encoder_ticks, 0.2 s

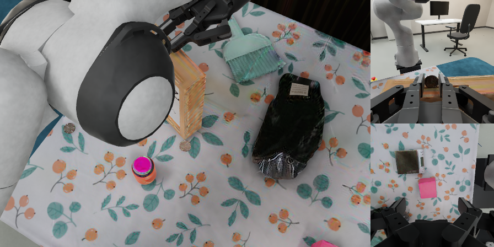R joints -1 -41 -1 -154 1 112 45, 321 -254 299, -2 3 -100, -100 3 3, 85. L joints -4 61 -18 -46 29 33 148, 500 217 240, -88 39 -28, 41 91 -1, 23. Camera 171 -4 779, 35 21 -91, 50 -87 -1
2041,1577,2039,292,2057,3317,2562,85,2006,2745,1840,1523,2374,2419,3730,23

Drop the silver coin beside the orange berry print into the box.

2041,1577,2039,292,2057,3317,2562,85,2006,2743,1839,1519,2375,2430,3729,0
